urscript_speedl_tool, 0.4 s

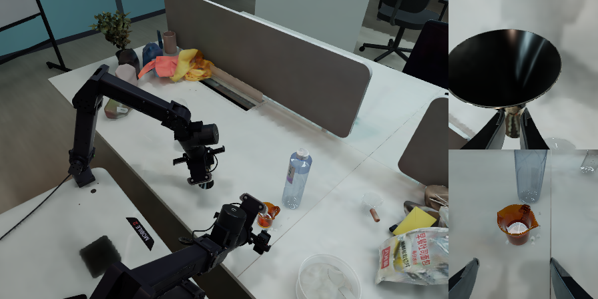R 82 759 495, 50 55 66, 79 2 -62, 76. L -60 766 719, 27 94 19, -96 29 -4, 19. Camera 838, 0 69 73, 100 0 0

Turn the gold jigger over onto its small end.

speedl(in_tool([0.000, 0.000, 0.000, 0.00, 0.00, 0.00]), a=5) # right
rq_move(34) # right
speedl(in_tool([0.033, 0.010, -0.021, 0.42, 0.52, -1.11]), a=5) # left
rq_move(255) # left
